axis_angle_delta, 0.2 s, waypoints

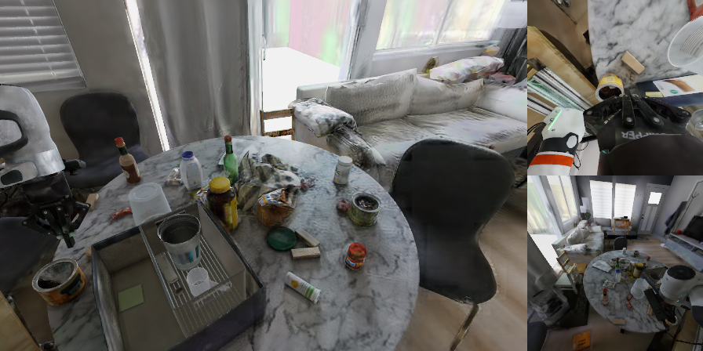R 301 78 106, -16 -24 -96, 85 -53 -1, 0. Camera 238 -521 584, 66 47 -59, 58 -82 0

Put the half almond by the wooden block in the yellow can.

position: -0.1 -0.8 0.1; rotation: 0.17 -0.07 0.98 7.8; gripper: 0.0
